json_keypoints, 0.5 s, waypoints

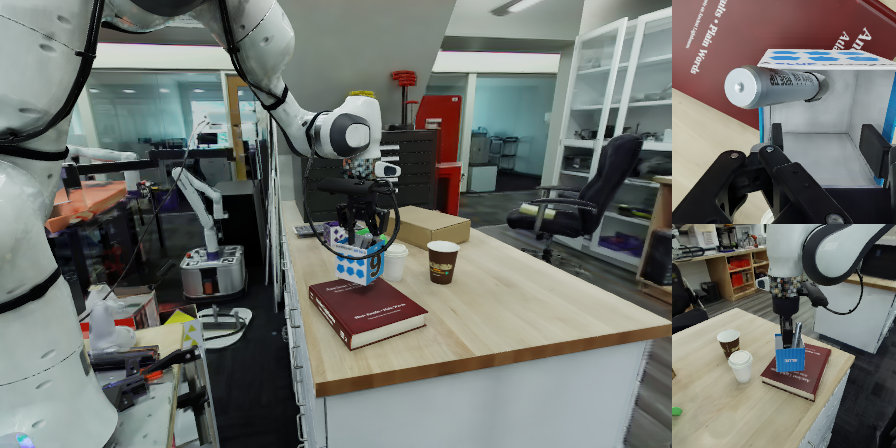R 581 230 156, 0 0 -100, -54 84 0, 60. Camera 238 -474 439, 35 89 -28, 93 -37 -2
{"arm": {"points": [581.2, 230.0, 276.3, 602.8, 196.3, 156.3, 559.4, 263.6, 156.3]}}

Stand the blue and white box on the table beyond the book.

{"arm": {"points": [615.7, 203.6, 275.8, 635.9, 168.9, 155.7, 595.3, 238.4, 155.8]}}
